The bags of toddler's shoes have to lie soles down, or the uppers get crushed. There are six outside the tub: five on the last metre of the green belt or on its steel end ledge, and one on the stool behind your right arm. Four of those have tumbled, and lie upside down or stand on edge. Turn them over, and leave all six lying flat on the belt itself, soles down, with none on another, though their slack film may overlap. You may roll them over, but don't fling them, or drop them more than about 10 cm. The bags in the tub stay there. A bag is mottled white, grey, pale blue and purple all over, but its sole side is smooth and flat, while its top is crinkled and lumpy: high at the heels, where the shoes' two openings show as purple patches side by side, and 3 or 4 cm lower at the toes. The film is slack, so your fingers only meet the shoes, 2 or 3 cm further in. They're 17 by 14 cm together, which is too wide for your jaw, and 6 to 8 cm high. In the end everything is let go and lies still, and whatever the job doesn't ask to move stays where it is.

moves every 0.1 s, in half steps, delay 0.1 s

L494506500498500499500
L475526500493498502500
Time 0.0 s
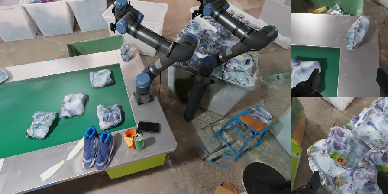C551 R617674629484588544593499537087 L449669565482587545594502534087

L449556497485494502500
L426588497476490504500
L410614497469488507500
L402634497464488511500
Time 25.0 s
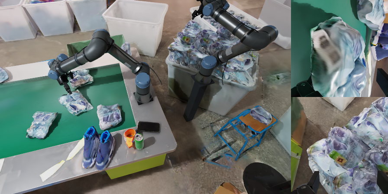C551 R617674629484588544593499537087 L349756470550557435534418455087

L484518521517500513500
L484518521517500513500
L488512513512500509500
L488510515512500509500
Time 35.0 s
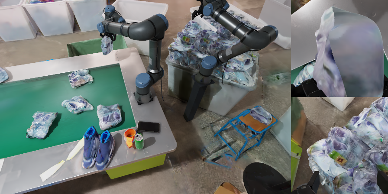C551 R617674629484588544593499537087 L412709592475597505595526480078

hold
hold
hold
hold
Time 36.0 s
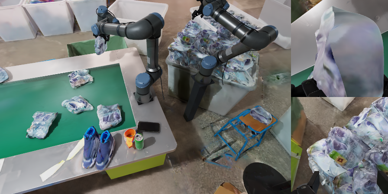C551 R617674629484588544593499537087 L395710591474596510594528478078

L266548456515516504490
L241556424516516508490
L231564391517518515490
L227568357517518521490
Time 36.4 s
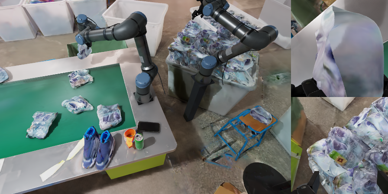C551 R617674629484588544593499537087 L353718582472593522590534472078

L326546399511512515490
L333548378508512517490
L329554348507514520490
L345550356506510518490
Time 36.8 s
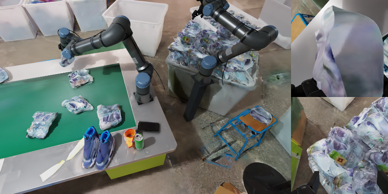C551 R617674629484588544593499537087 L317727560464588532583545467078

L367550352505510520490
L372552334502510523490
L342570267502512532490
L380564287499510529490
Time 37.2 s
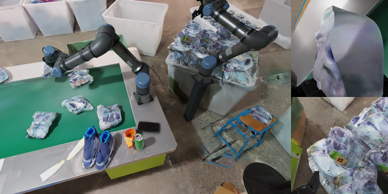C551 R617674629484588544593499537087 L290737529454581537573558463078

L411554316498508524490
L440542358497506520490
L465528410499504512490
L485514461
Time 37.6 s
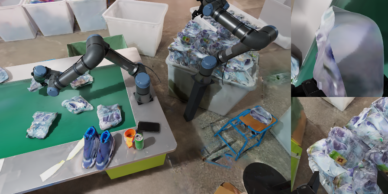C551 R617674629484588544593499537087 L274746499445574538562567459078

L496504491
hold
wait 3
L501514498
L501526498501500502490
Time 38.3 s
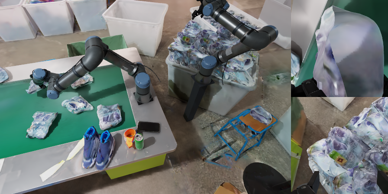C551 R617674629484588544593499537087 L273747496444573539560568458078

L503536497
L503538497503500503490
L503536497
L502528499
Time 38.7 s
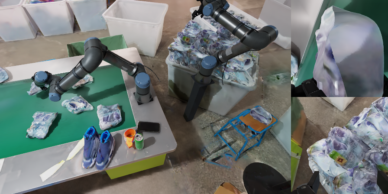C551 R617674629484588544593499537087 L273752495443572540559570459078

L502522499
L502518499501498502490
L503516497501498502514
L505512497502500501509
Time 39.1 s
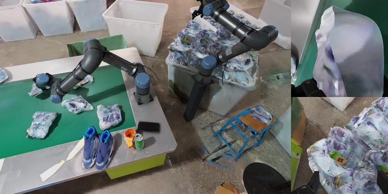C551 R617674629484588544593499537087 L273756495442571540558571460078

L513510491502500501509
L522512487503500503506
L528512480504500507500
L525504482504500507500
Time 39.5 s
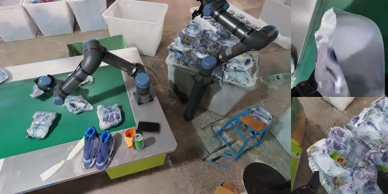C551 R617674629484588544593499537087 L276758494441569541557572461087

L526504480504500507500
L527504482504500507500
L528504480504500507500
L520502487503500505500
